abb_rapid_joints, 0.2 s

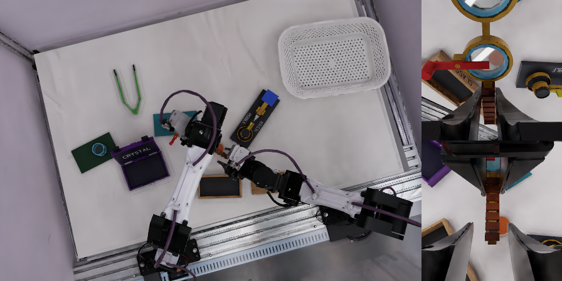R joints 57 92 41 31 12 5, 266 53 119, 67 66 -34, 70 -71 -1, 35. L joints -35 114 102 -78 -11 -79, 308 92 128, 12 13 -98, 70 -72 -1, 15. Camera 219 108 1322, 8 -2 -100, -26 -97 0
T_ROB_R: MoveAbsJ [57.5,91.6,41.0,30.9,11.7,5.2], vmax, fine, tool0;
T_ROB_R: g_MoveTo 35.5;
T_ROB_L: MoveAbsJ [-34.9,114.2,102.1,-77.6,-11.2,-78.8], vmax, fine, tool0;
T_ROB_L: g_MoveTo 14.9;

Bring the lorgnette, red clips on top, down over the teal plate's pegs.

T_ROB_R: MoveAbsJ [56.2,93.4,43.9,32.4,10.7,5.4], vmax, fine, tool0;
T_ROB_R: g_MoveTo 36.2;
T_ROB_L: MoveAbsJ [-34.9,113.9,102.2,-77.5,-11.1,-78.9], vmax, fine, tool0;
T_ROB_L: g_MoveTo 0.0;
